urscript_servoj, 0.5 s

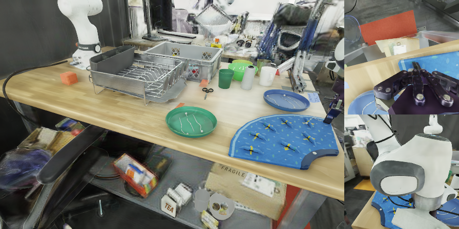R joints -27 30 -2 -132 6 163 -60, 449 -255 23, 0 0 -100, -41 91 0, 1. Camera 179 524 414, 75 -38 -54, -44 -90 2
servoj([-0.4742, 0.5286, -0.0270, -2.3023, 0.1118, 2.8418, -1.0416])
rq_move(253)

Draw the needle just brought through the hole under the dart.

servoj([-0.4719, 0.5186, -0.0282, -2.3041, 0.1173, 2.8314, -1.0518])
rq_move(255)
